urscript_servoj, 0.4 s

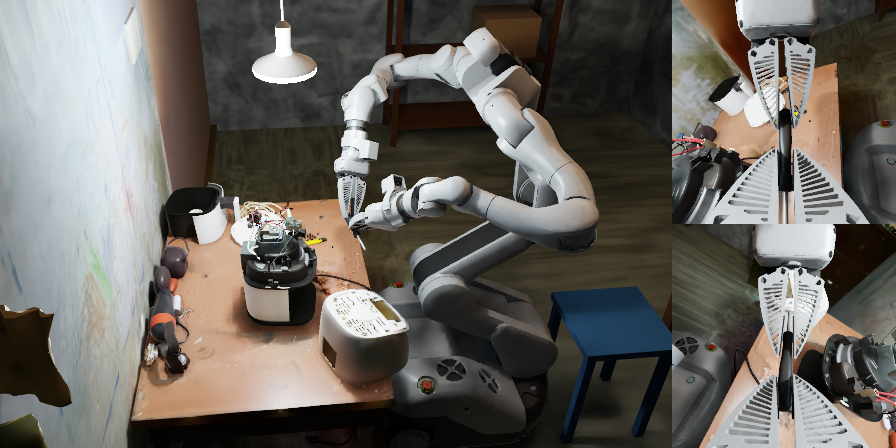R joints -10 -65 -52 -148 14 -40 49, 369 42 213, 16 64 -75, 87 27 41, 18. L joints 106 66 -37 -152 -19 28 -35, 358 100 208, 45 -62 -65, -88 -19 -43, 18. Camera 583 1626 1269, -9 -82 -56, -99 11 0
servoj([-0.1665, -1.1333, -0.9029, -2.5804, 0.2467, -0.7057, 0.8487]) # right
rq_move(217) # right
servoj([1.8444, 1.1573, -0.6398, -2.6573, -0.3299, 0.4812, -0.6048]) # left
rq_move(217) # left

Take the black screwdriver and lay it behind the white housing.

servoj([-0.1680, -1.1361, -0.9010, -2.5848, 0.2485, -0.7068, 0.8475]) # right
rq_move(180) # right
servoj([1.8444, 1.1570, -0.6398, -2.6573, -0.3315, 0.4760, -0.6048]) # left
rq_move(255) # left
